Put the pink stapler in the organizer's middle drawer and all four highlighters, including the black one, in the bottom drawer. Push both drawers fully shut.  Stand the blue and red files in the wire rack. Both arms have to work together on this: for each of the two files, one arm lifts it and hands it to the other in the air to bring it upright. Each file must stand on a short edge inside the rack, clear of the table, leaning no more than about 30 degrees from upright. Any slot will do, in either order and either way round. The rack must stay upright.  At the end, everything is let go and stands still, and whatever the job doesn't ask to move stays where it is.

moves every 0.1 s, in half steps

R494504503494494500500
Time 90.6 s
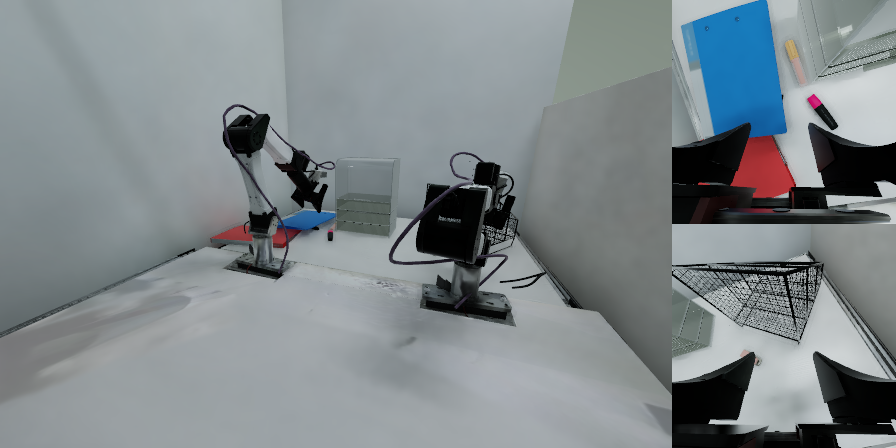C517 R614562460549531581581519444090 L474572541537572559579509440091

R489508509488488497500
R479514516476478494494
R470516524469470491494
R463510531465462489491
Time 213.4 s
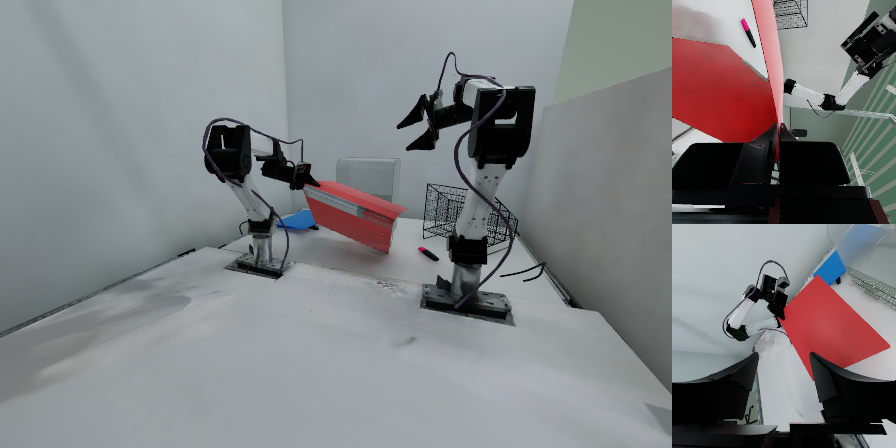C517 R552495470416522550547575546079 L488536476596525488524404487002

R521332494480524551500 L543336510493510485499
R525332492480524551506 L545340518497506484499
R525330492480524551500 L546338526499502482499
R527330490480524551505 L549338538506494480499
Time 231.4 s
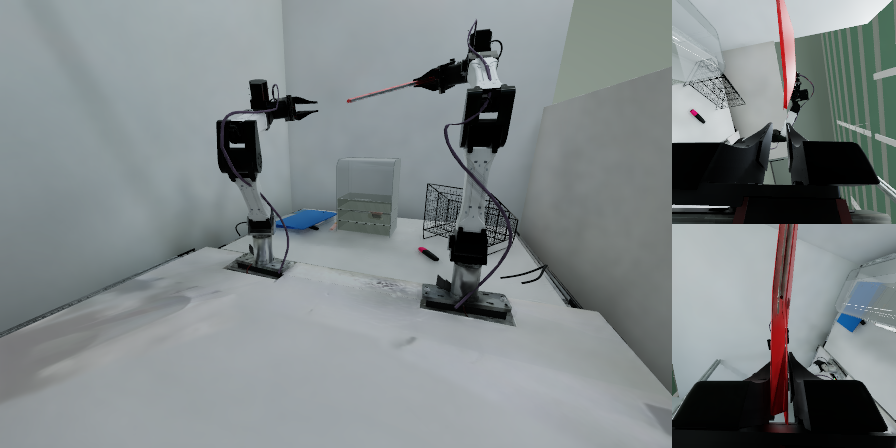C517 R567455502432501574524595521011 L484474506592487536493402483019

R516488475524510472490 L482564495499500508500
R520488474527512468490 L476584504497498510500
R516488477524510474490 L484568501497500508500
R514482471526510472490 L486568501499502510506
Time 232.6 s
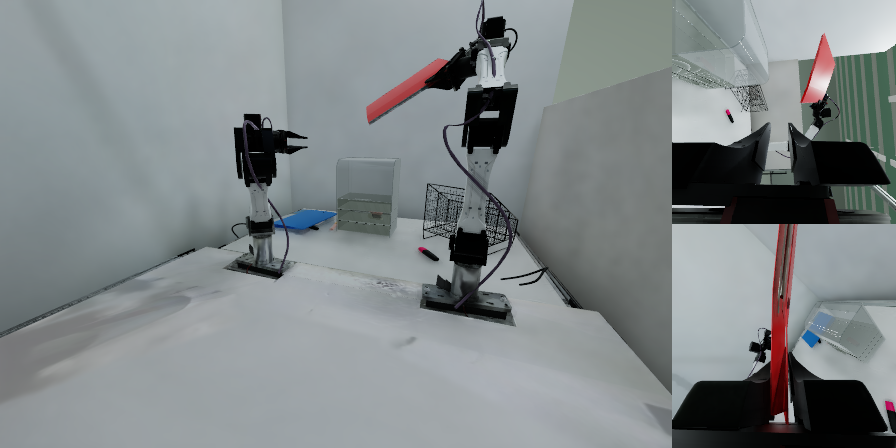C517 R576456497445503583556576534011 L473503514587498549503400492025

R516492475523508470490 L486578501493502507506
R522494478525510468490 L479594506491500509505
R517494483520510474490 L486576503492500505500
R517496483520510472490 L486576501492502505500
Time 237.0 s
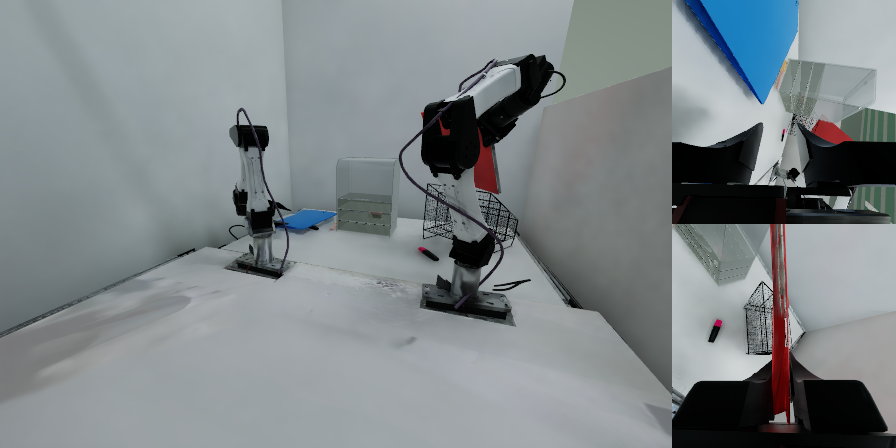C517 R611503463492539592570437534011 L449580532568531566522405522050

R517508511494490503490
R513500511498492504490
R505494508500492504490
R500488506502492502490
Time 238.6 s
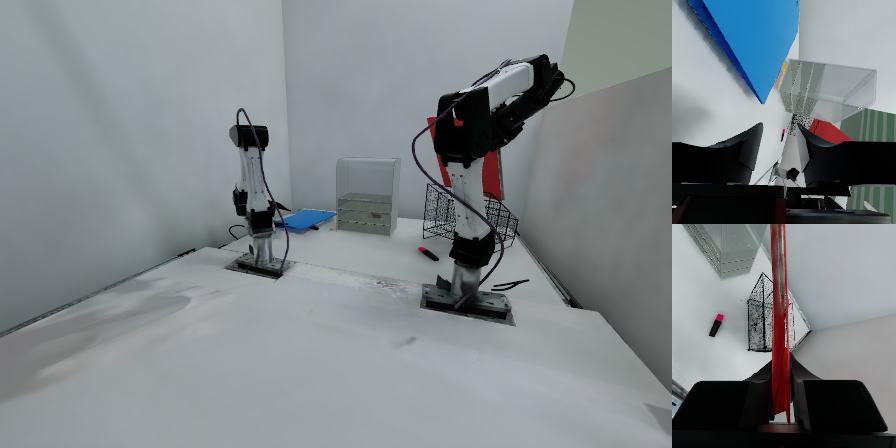C517 R618507466487545588571442540011 L449580532568531566522405522050

R494496501
hold
R502504502
R504506500
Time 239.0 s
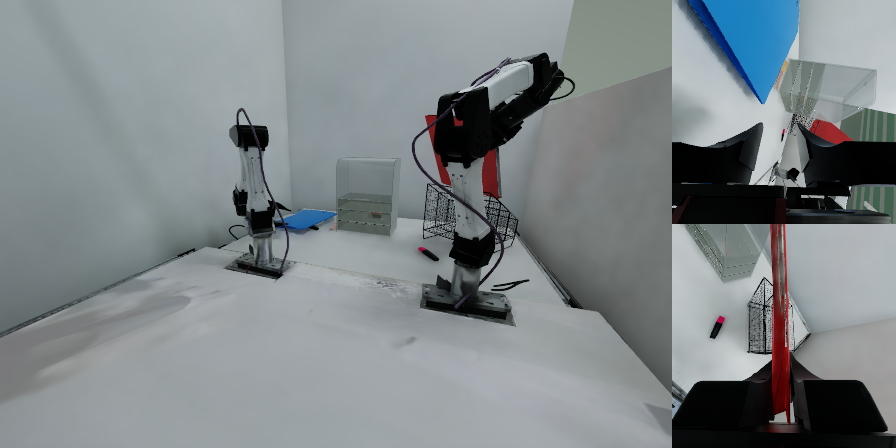C517 R617505466485544589570442541011 L449580532568531566522405522050

R504506500
R504504500
hold
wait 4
R508508503498504506490 L504512504
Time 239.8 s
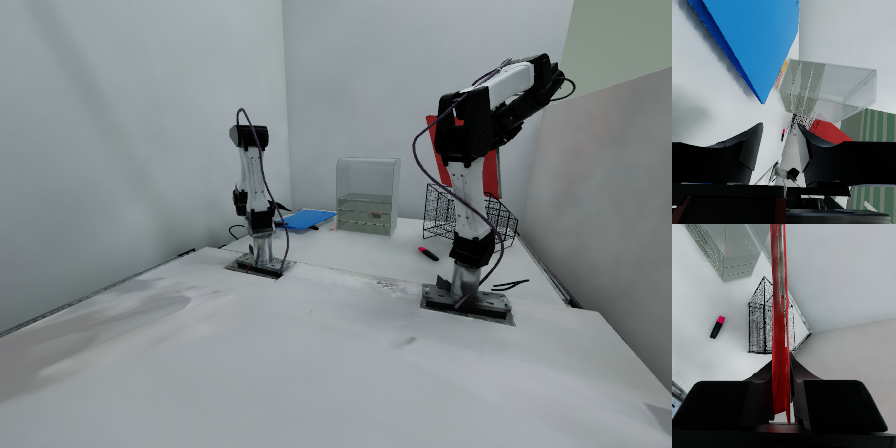C517 R617506466485544588571442541011 L449580532568531566522405522050

R515516507497504510490 L507524509
R535526519493504517490 L515548515
R552534528488502521490 L522564520
R559534533488500521490 L526558524
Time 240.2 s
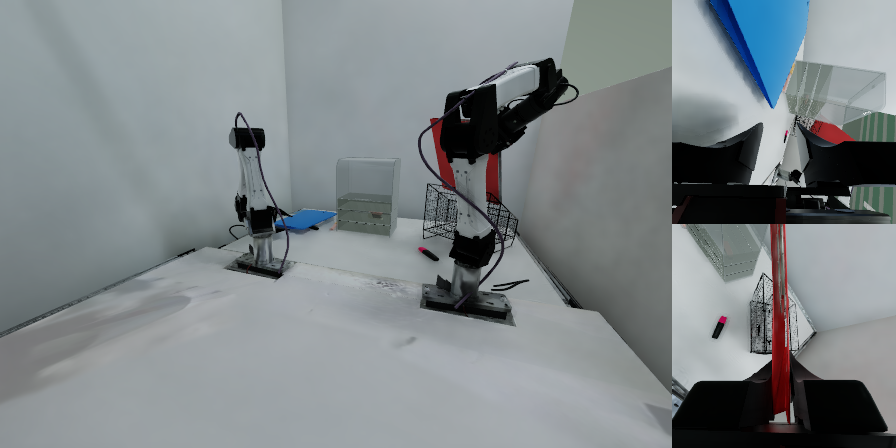C517 R622510469482547587575449543011 L450589533569532565521405524050

R554526529488500519490 L524542528
R537526515493500513490 L517518534508496505500
R524520506496498506490 L517510534508496503500
R514522505496500504490 L523504534
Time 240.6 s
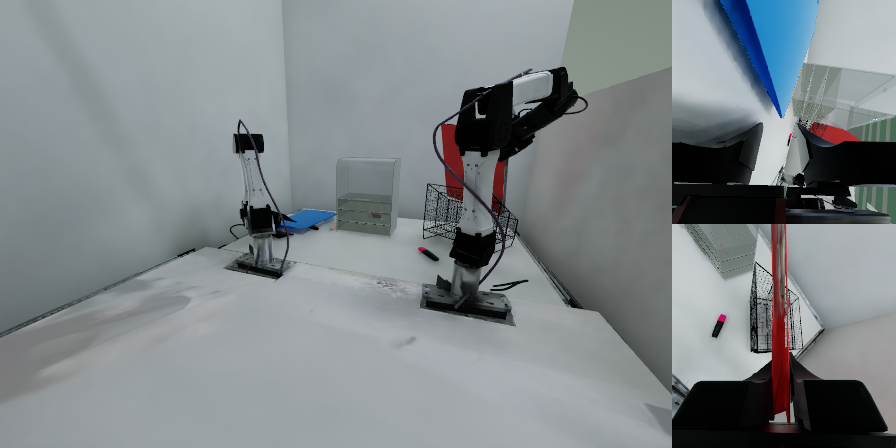C517 R630515472479549584579458545011 L453594537569532565523405523050

R513524511494500505490 L529502535
R512526519489502509490 L533496541
R514528525483502511490 L532492545
R518530530479506510490 L530486551502496498500
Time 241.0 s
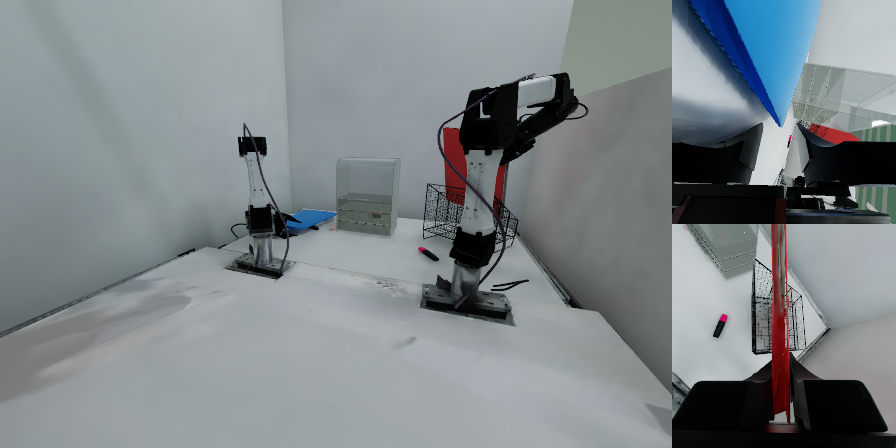C517 R632518475476551582580463547011 L459595540570532564523405523050

R516528529477506508490 L528484552504494496500
R512530527477508510490 L528476552507494493500
R514532527477508510490 L528472548511494491500
R514538529477510512490 L519474540509494491500
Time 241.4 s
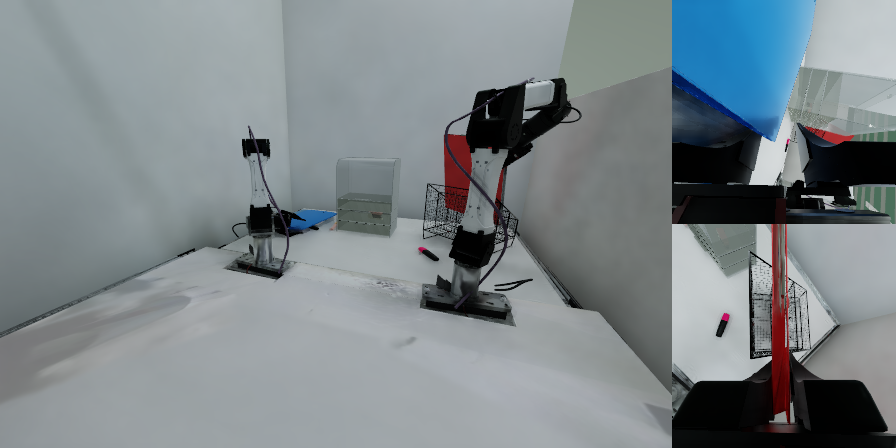C517 R634523479474557578583472549011 L463594545570530565521404521050

R514544527477510512490 L509476531508494495500
R510534519483508509490 L504480524506494497500
R513528517486508505490 L502482520506496499500
R513522515490506501490 L504484518506498499500
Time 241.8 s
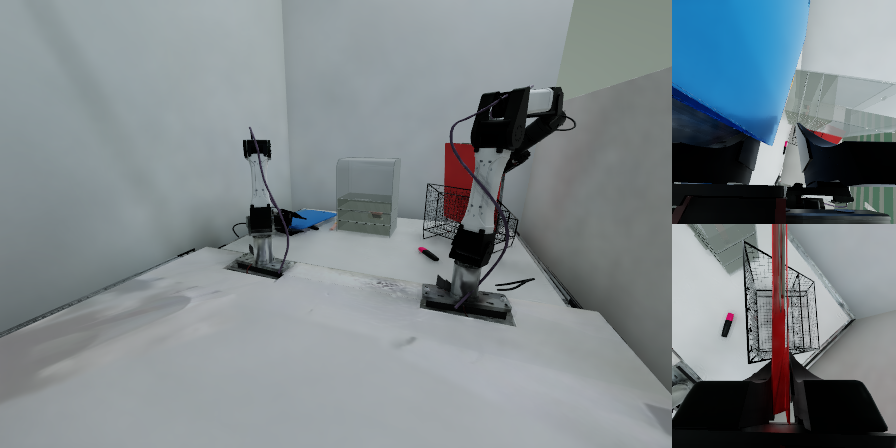C517 R635529482471562573586482548011 L463593546569528567519404521050

R511520517490506501490 L505484516
R511522517492504501490 L505486514
R509516513492504499490 L501490510
R509512513494504498490 L500494506
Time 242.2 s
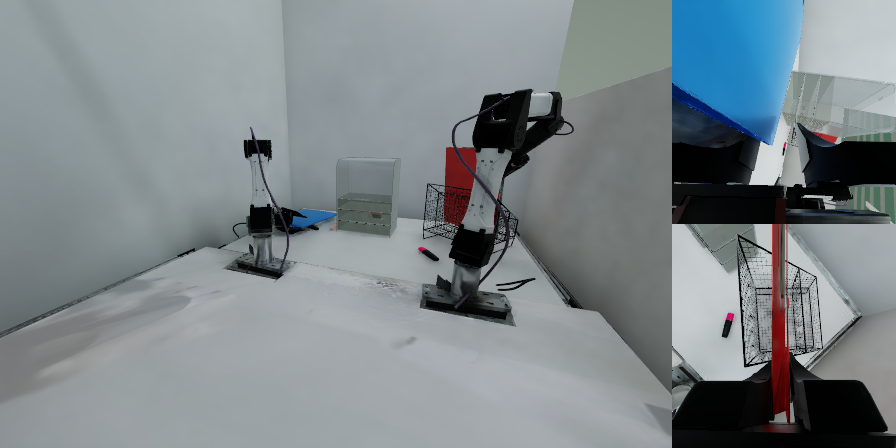C517 R636532484471563572587486548011 L464592548569526567518404519050

R507512513494504498490 L500496502
R507512513494502498490
R507518513494502500490
R507516511494502500490
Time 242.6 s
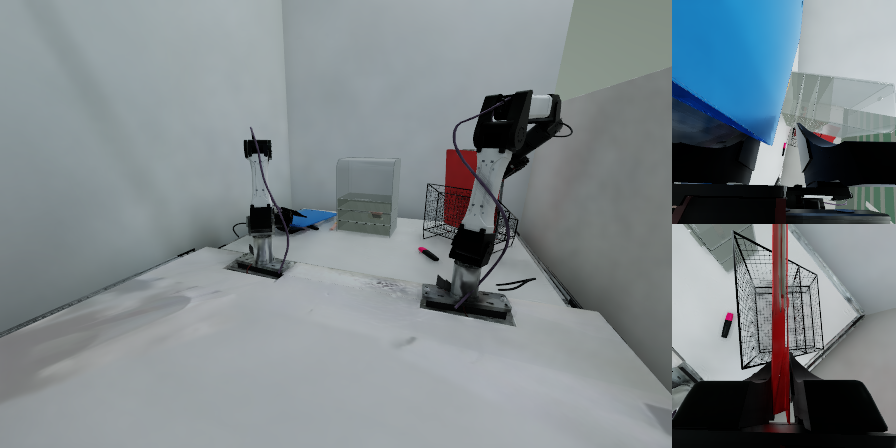C517 R637533484470564571587487548011 L464592548569526568518403518050

R505510508494504498490
R503502506
R501500506
R501500506
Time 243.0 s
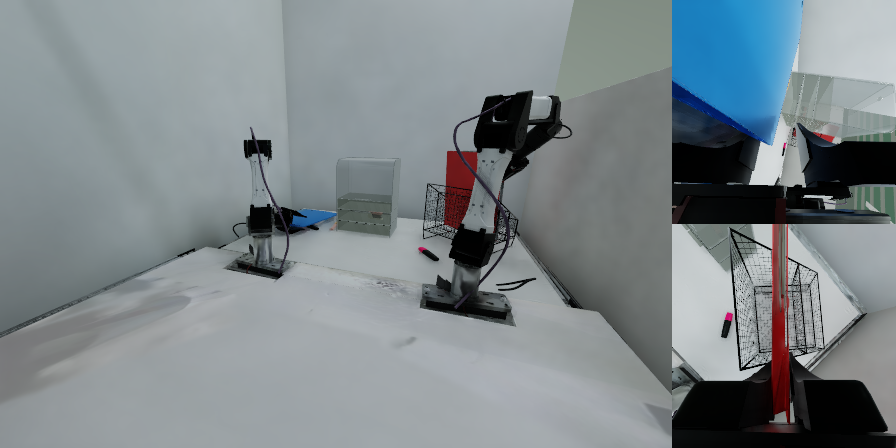C517 R638535485471565570588489547011 L464592548569526568518403518050

R501500506
R502500504
hold
R504498500
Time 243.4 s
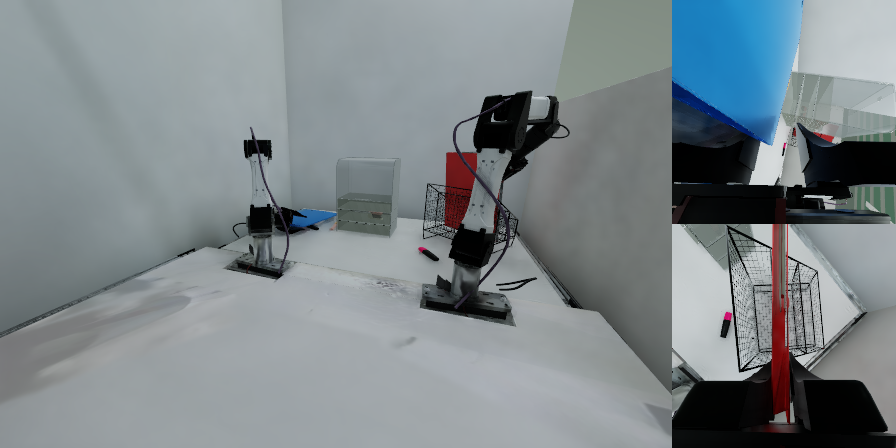C517 R637535486472566570588488547011 L464592548569526568518403518050

hold
hold
hold
hold
hold
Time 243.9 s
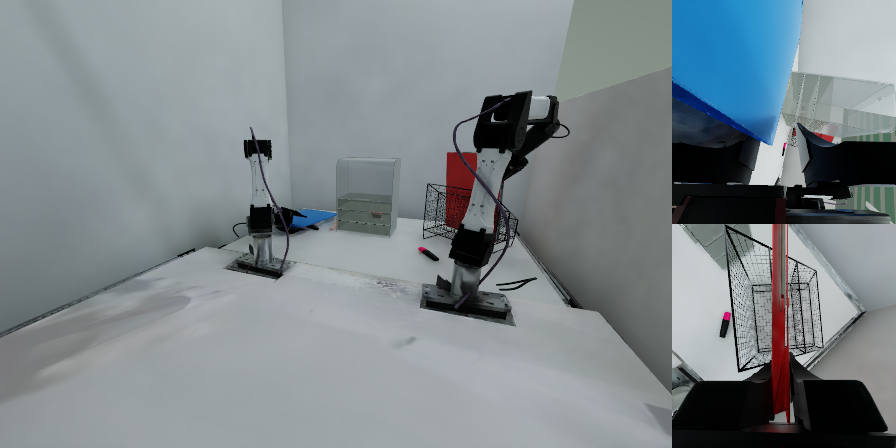C517 R638535486472566570588488546011 L464592548569526568518403518050

R498498500500498500514 L500500500500500500460
R498498500500498500512 L500500500500500500460
R498498500500498500511 L500500500500500500461
R496504498 L500500500500500500488
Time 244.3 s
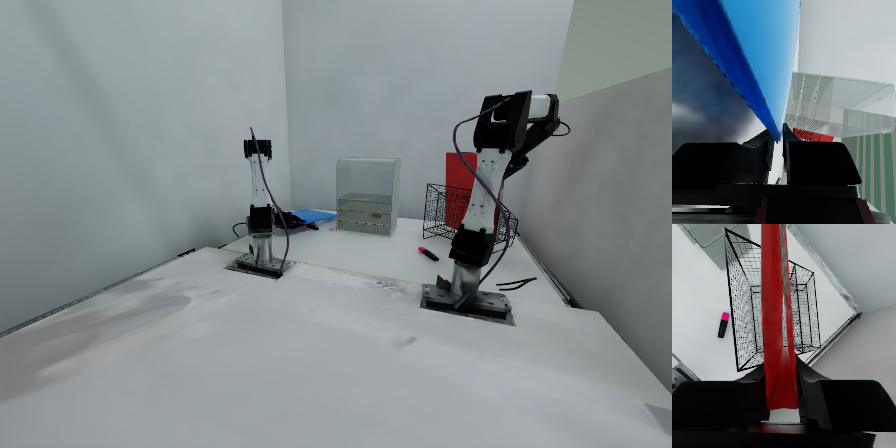C517 R638534486473566570588486546022 L464591549569525568518403517007

R494508496 L500500498500500500493
R494508496 L500508496
R494508496 L498510496494500500500
R494508496 L498510496494500500500
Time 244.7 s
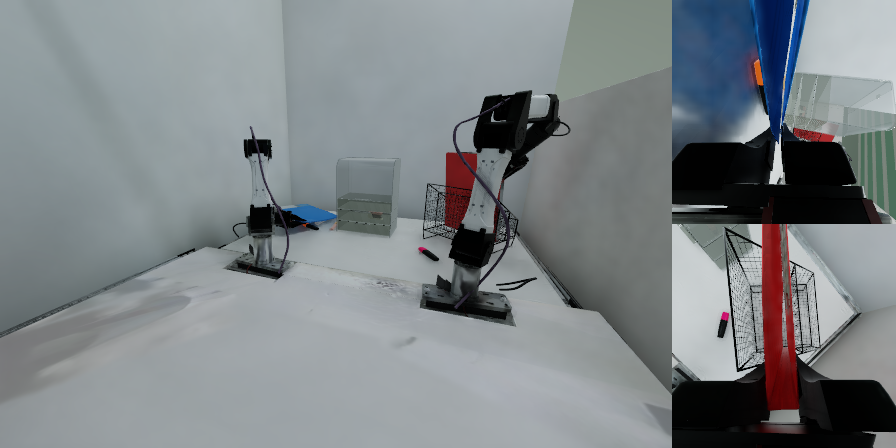C517 R638534486473566570587486547022 L464590549569524568519403516006

R494508496 L498510496494498500496
R496508498 L498510496494498500496
R502506500500502502500 L498510496494498500496
R508506505 L498510498
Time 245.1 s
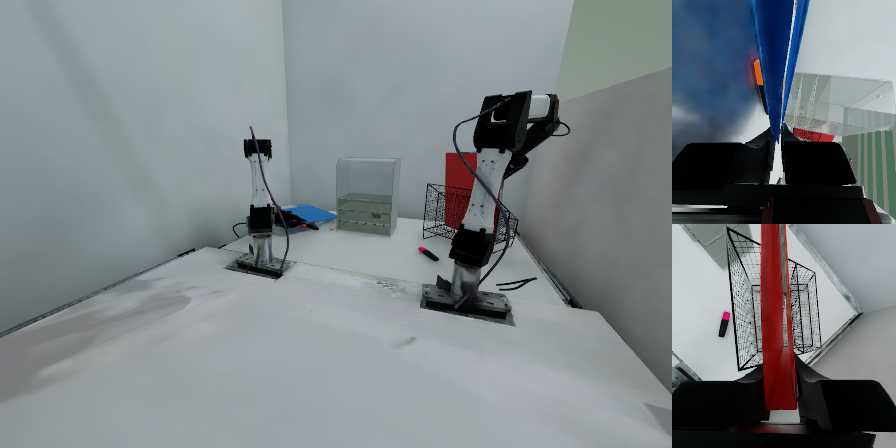C517 R638534486473566570587486547022 L464590549569524568519403516006

R521506514502506498507 L498510498
R532504521502510496507 L498508498
R544502528505512492511 L498496498498500498496
R552498532505514490506 L500482498502500498496
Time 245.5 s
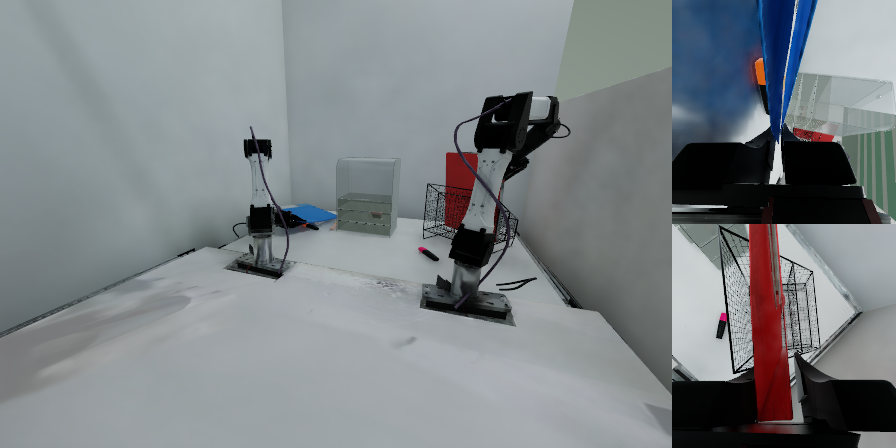C517 R640535487473565571588487545031 L464590549569525568519403516006

R557492535507516487509 L500454498508502497496
R561488535507518485506 L502428496516502495496
R563490535505518484509 L502404498525502494496
R565492535505518482506 L502390496529504492496
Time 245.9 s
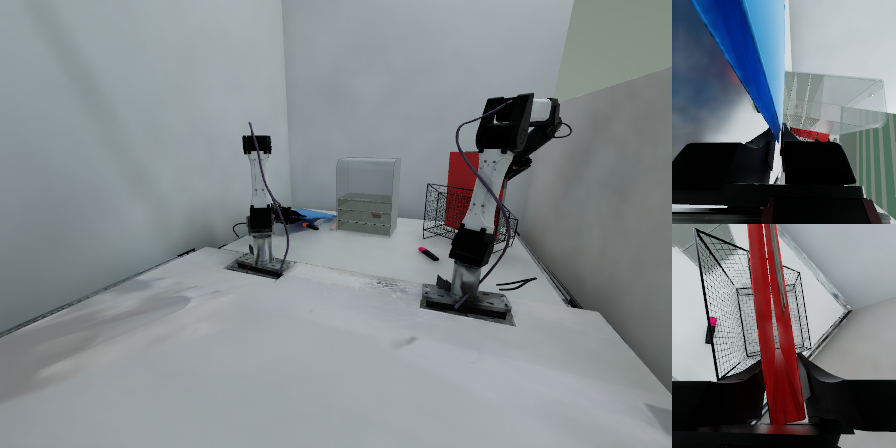C517 R645535491479564574590483540041 L464584548569523569517403515006

R565492535505518482509 L502380500533504493496
R561492533505518482506 L502366500539506495496
R552488528505516486500 L502386498536506497496
R550486528505514486506 L500386496536508497496
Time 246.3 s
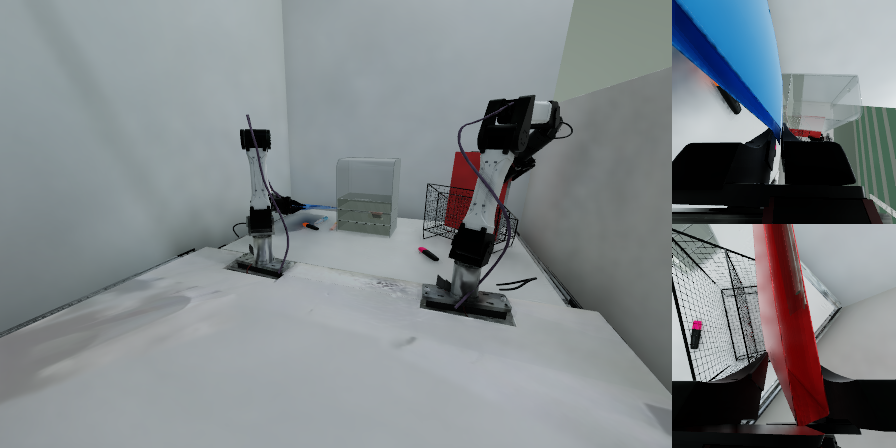C517 R651535494485564575591479536048 L464571549569515571515401507005

R550484528505514486505 L501386492538508497496
R548484528505514484500 L501392492536508497496
R548486526505514484506 L499378490542508499496
R550484528505514482505 L499370488544508500496
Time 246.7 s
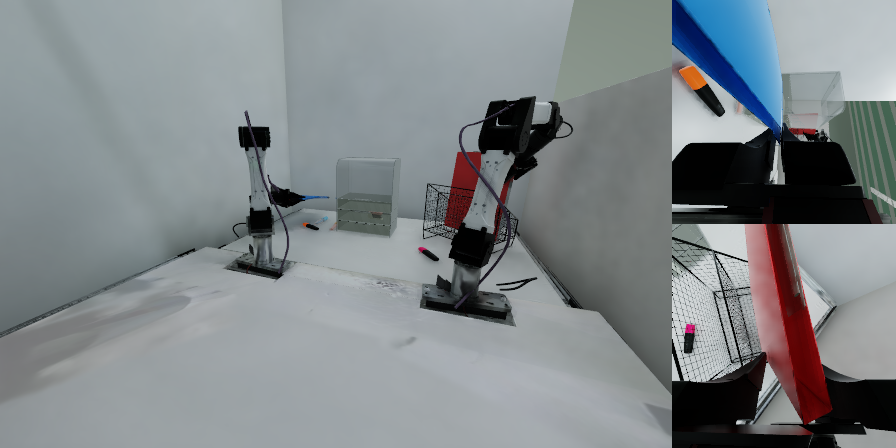C517 R654535497489564576592477532055 L464561549569509571512401500005

R554484529505514482500 L497366488544506500496
R546484524505512484500 L497360486546506500496
R541484519505510484500 L495356486548506502496
R537484515505510484500 L495354486548506502496
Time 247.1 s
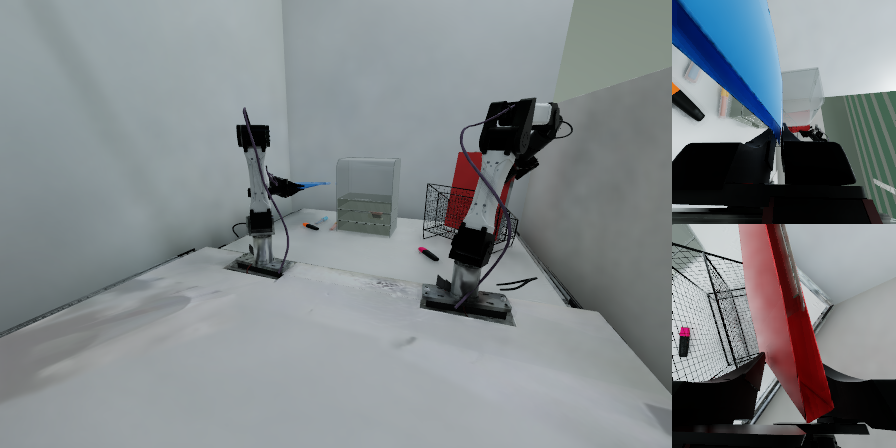C517 R656535498491564576593477530058 L464550547570501572510401492005

R537484515505508484500 L495372490544504504496
R542482507501510482500 L497372486544504504496
R544480500498512480500 L499370484544506504496
R547480492496514478500 L499360482546506502496
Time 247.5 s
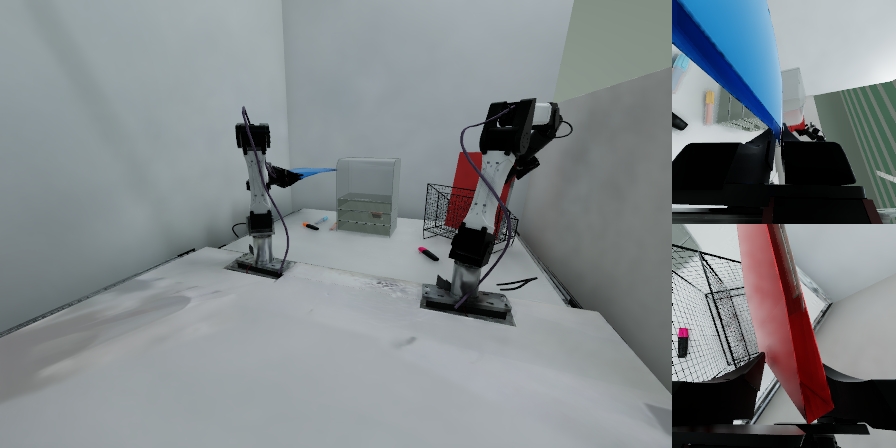C517 R657535498493565576593477528058 L463536546570493571509402481005

R543478490496514478500 L499372482544504504496
R548476476490516477500 L510374475544508504496
R553472462484520475500 L523374466542512503496
R558470449478524470500 L531366462544516504496
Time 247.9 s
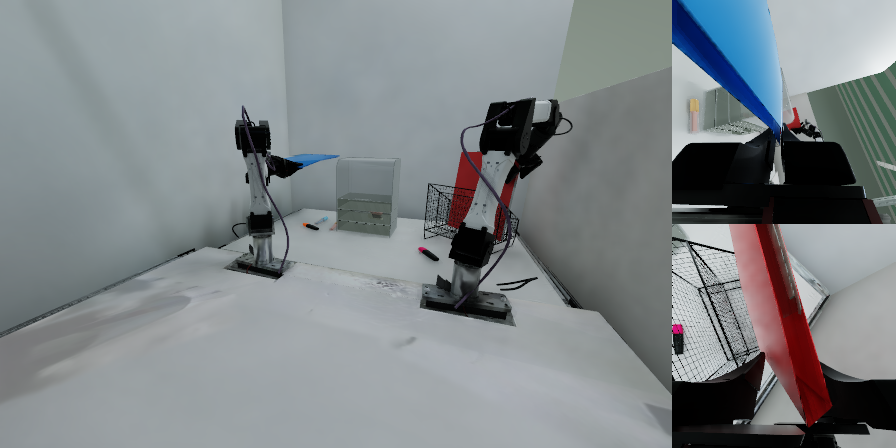C517 R658535496498568573593475526058 L464526545571487569507404474005

R554474456484522473500 L529382464540514505496
R537474447486520477500 L546392456538522505496
R517470439486518479500 L560406451532526505496
R502462424484520479500 L577408446528532504496
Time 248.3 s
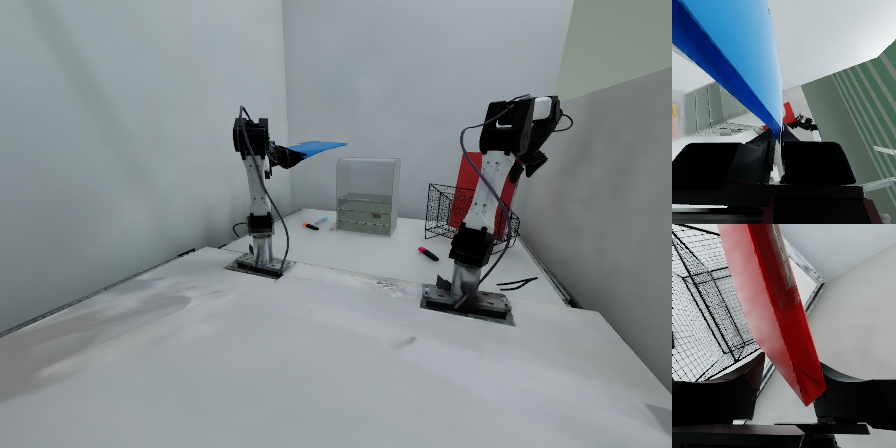C517 R662533492508574567593470522058 L470515541578482560504406467005

R498464430488516481500 L562418451528526504496
R469462437495512494500 L562426449526528504496
R448466448500510504500 L566438449524528502496
R432472450501508514500 L579442448520532502496
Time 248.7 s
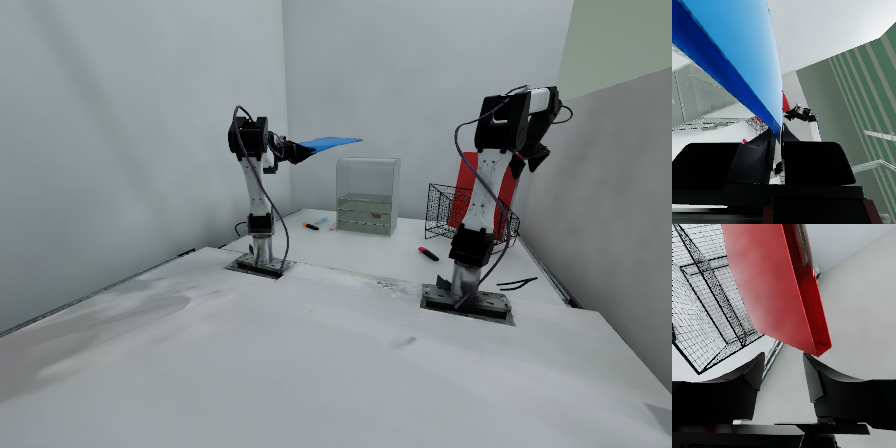C517 R657529485513575565592467520058 L481511536586483548500406467005

R433472464504510524500 L589446443520536504496
R435470483507508531500 L587448445520536504496
R442476497509508537500 L581452448522534502496
R443474505511508539506 L580458450522534502496
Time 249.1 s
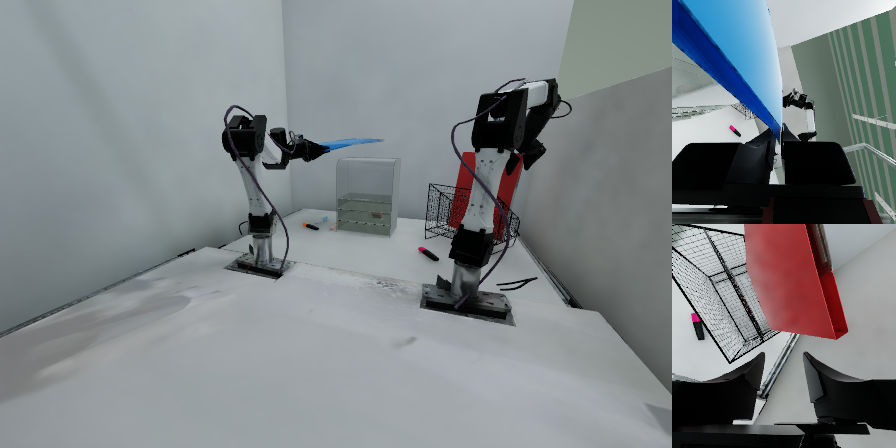C517 R650526482507575565595476517058 L494509529593485533495404471005

R447476512513508541506 L582464455520534502496
R449484512510508545505 L580468460518532499496
R449488514510506547500 L580468460518534499496
R449484516512506547500 L580468458518534497496
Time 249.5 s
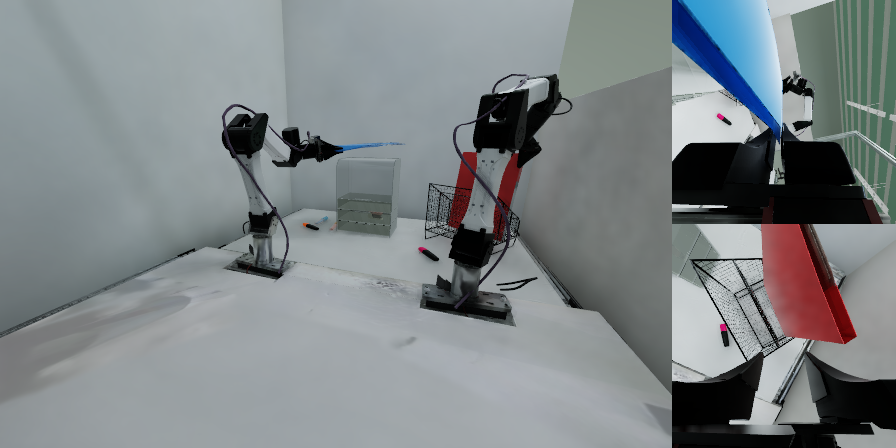C517 R645523484497572569599491514063 L507510523598488516492403477005

R449482514512506545500 L580464460520532496496
R442476517514506549506 L553462468523522494496
R438470521516508553506 L526460480527512492496
R432468524517508560507 L503458492529504490496
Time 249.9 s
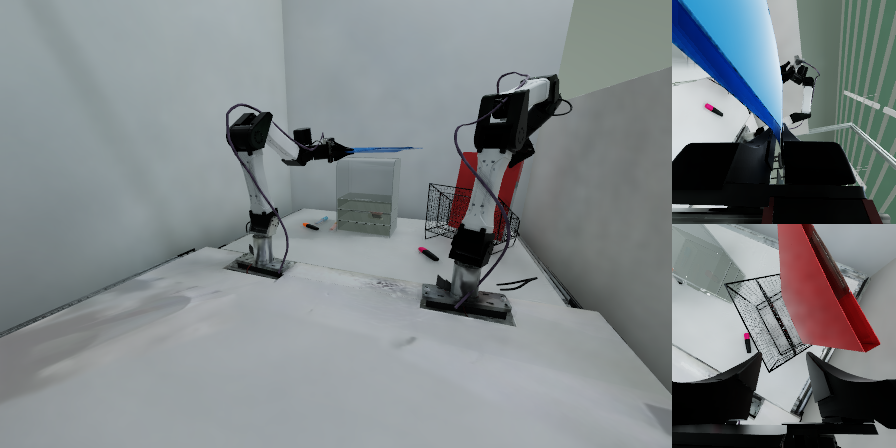C517 R637520487484565574599512511069 L517511518600491502492402483005

R428466526517508562500 L496454498529500488496
R421466528517506564500 L496452498531500487496
R417468531517504566500 L496454496531500487496
R415460533517502564505 L496456496529502488496
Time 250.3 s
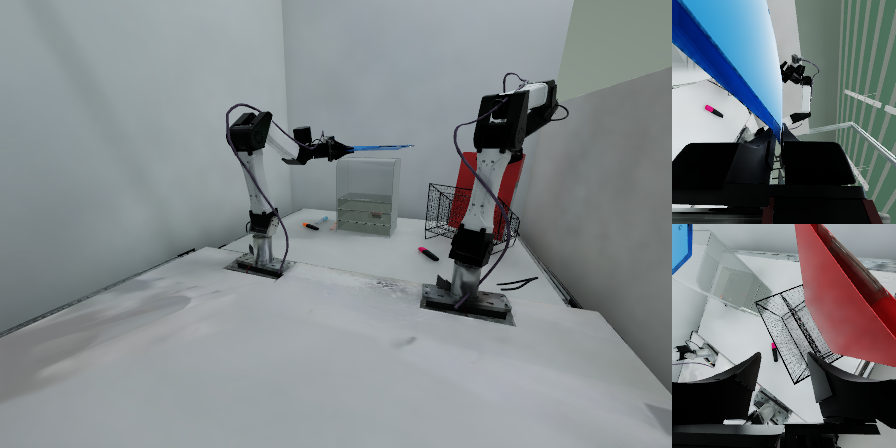C517 R628519491469555577591540508071 L518509518599490502491402480005

R413448533519502560505 L496464496525502488496
R411438533517502558507 L496476496519500492496
R407436534517500558500 L496488498513500493496
R407434536513498557505 L498494500508498497496
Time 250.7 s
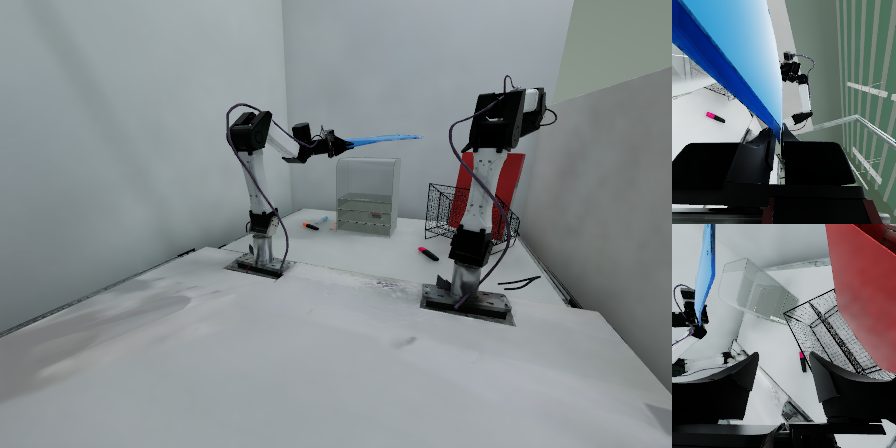C517 R616515496457542580577564508078 L517506517599486500487405471005

R407436538511496559500
R431444528510496543500
R433444529507494541500
R431442528507494539500 L500504502
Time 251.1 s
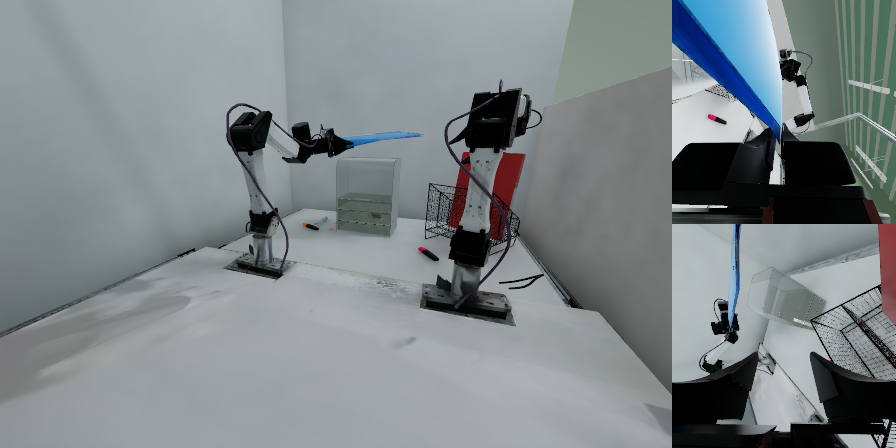C517 R606511502448530580560579510080 L517505517599485500486406469005

R434448525505492535500
R424450526501490536506
R425444528501488534506
R428448526499488532500
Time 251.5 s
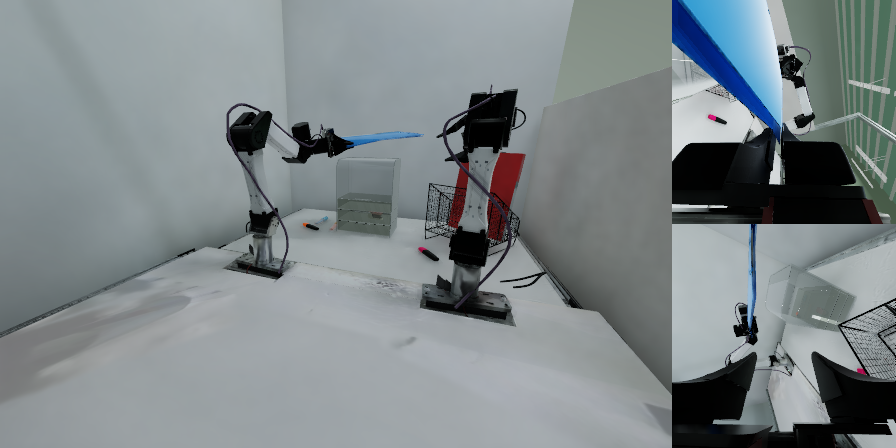C517 R595507507439522576544589510085 L517505517599485500486406469005

R422448526497484532500
R426448526495486532500
R430454526496486530500
R452468520496490524500
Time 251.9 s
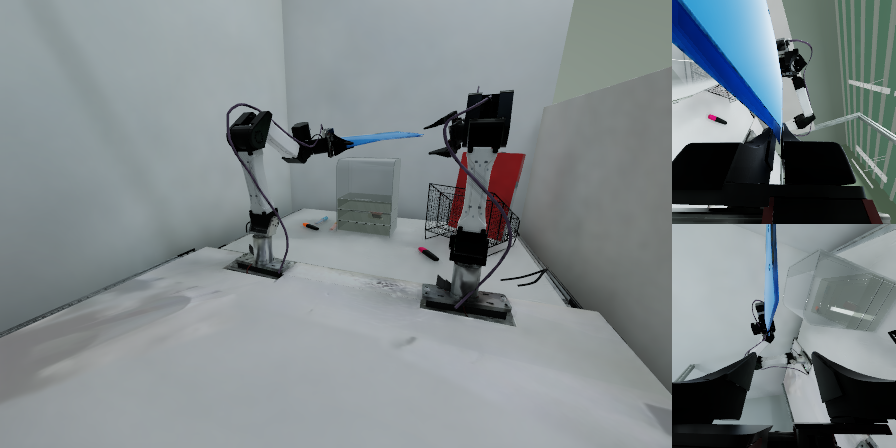C517 R585501511432515571532594511085 L517505517599485500486406469005

R464478519496492522505
R472486520494494520505
R472490522495494518500
R470490520495494514500
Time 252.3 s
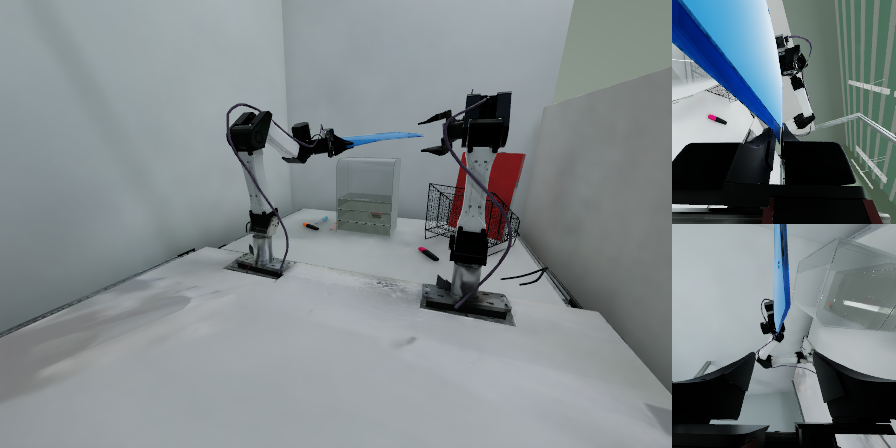C517 R578498514427510567522597509089 L517505517599486500486406469005

R477492516497496512500
R483492513497498510500
R485492511499498510500
R485494513499498508500
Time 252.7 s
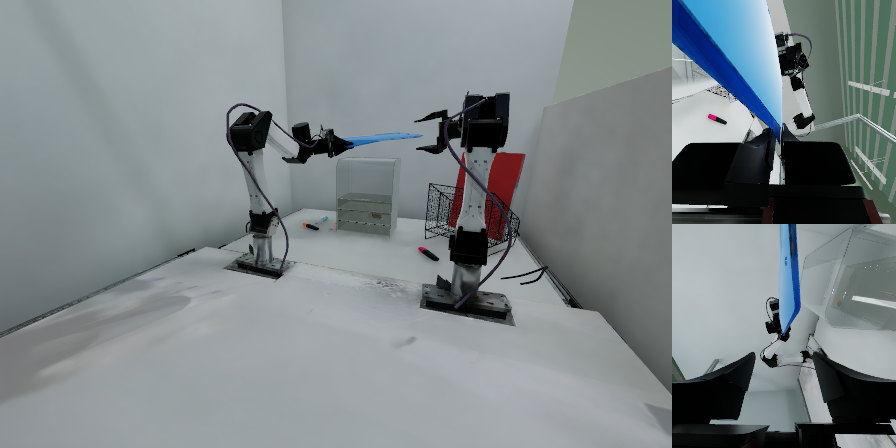C517 R575496515425507565517598508089 L517506518599486500487406470005

R485498513499498508500
R487500513499498508500
R493502509
R497502508
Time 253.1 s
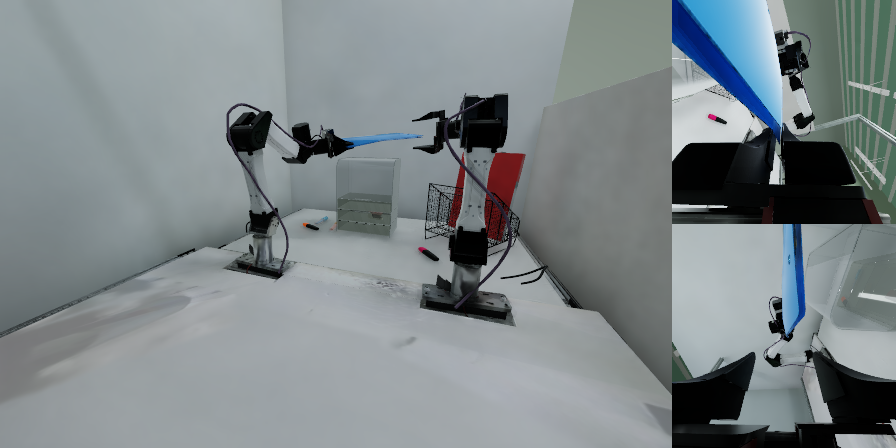C517 R573496516423505564513599508089 L517506518599486500487405470005

R501504506
R502504504
R502506504
R502506504
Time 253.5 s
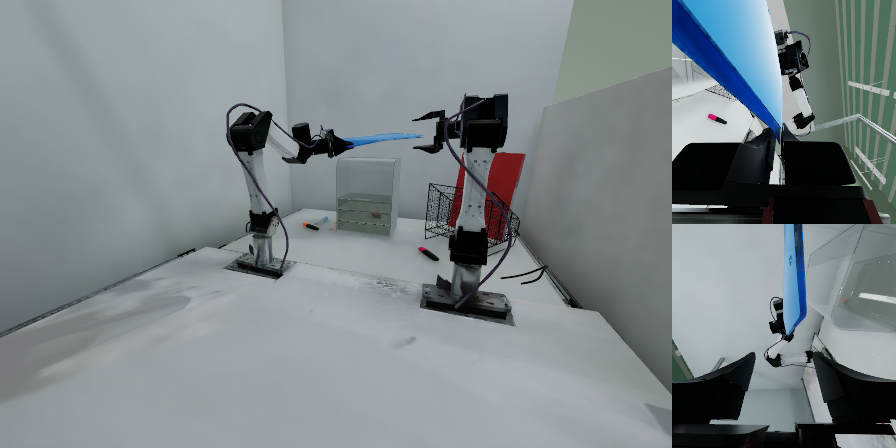C517 R573496517423505564513599508089 L517506518599486500487405470005

R502506504
R502502504
hold
hold
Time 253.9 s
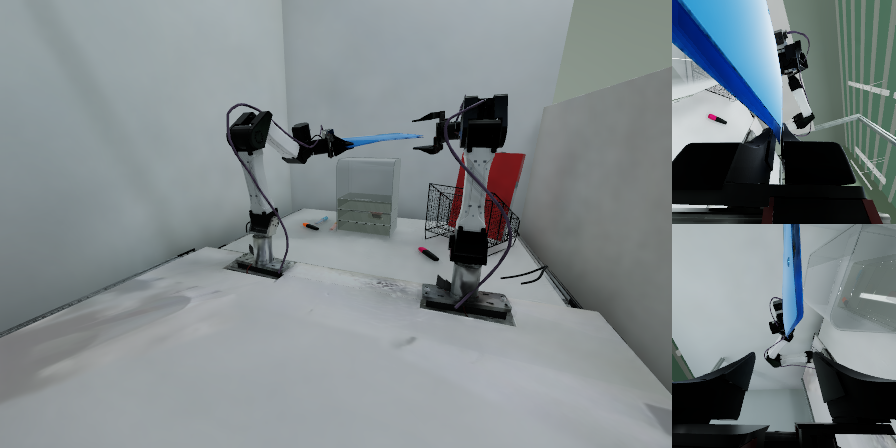C517 R573496517423504564512599508089 L517506518599486500487405470005

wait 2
R487504515500504500500
R476504528500506500500
R464506543500506502500
R464504549500508502500
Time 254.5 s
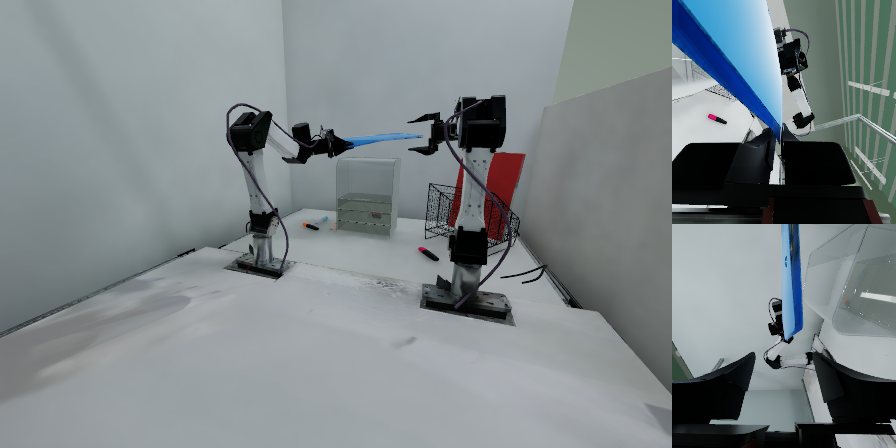C517 R569498520423505564512599507089 L517506518599486500487405470005

R474498550502508502500
R485488539504510500500
R489474533508508499500
R492468525510506497500
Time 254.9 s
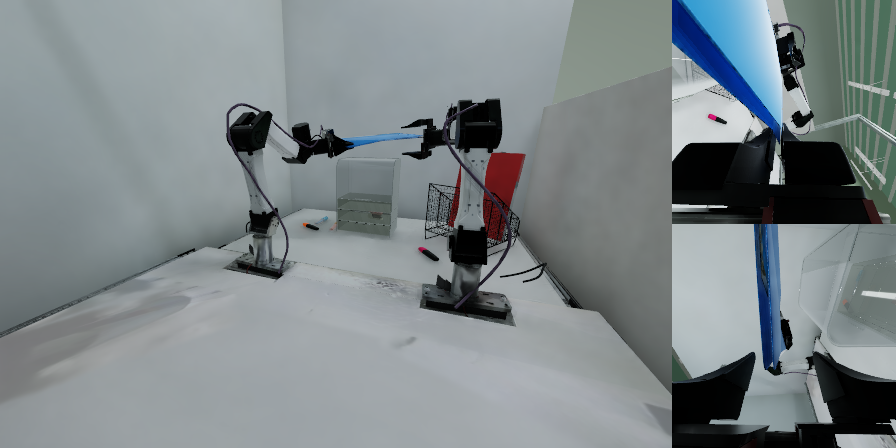C517 R565501526425506565511599504089 L517506518599486500487405470005

R490466523510504497500
R490472521508504499500
R490476519508504499500
R490476519506504499500
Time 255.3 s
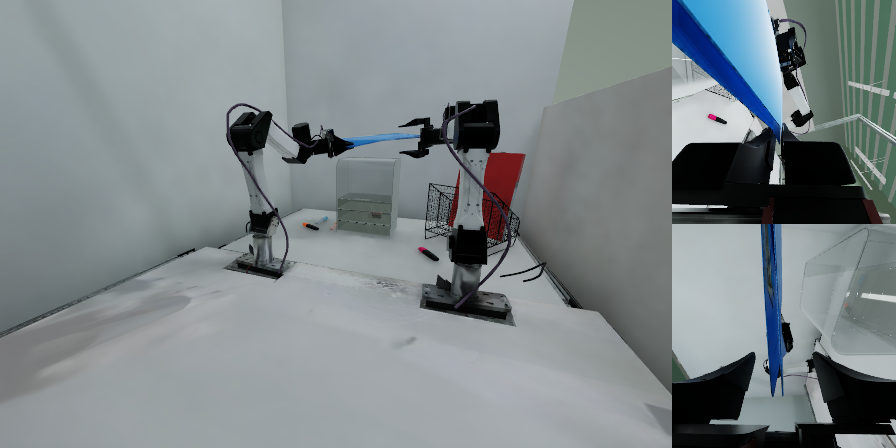C517 R563501529425505566511599504089 L517506518599486500487405470005

R492474519508504499500
R495472514508502499500
R499474508508502499500
R502474504508502499460
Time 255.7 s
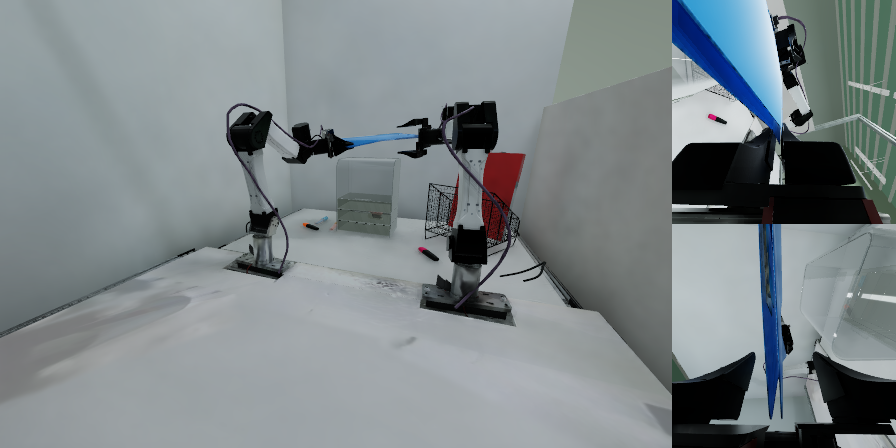C517 R562501530425505566511599504085 L517506518599486500487405470005

R502474502508502497460
R502472502508502497460
R502472502508502497460
R500478502506502499460
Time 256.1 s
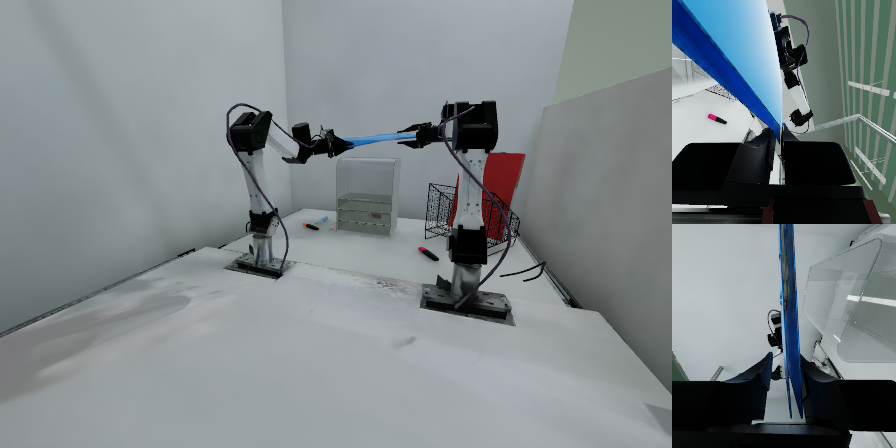C517 R562498531425504566512599507023 L517506518599486500487406470005

R500492500502502498467
R500500500500502500488
hold
hold
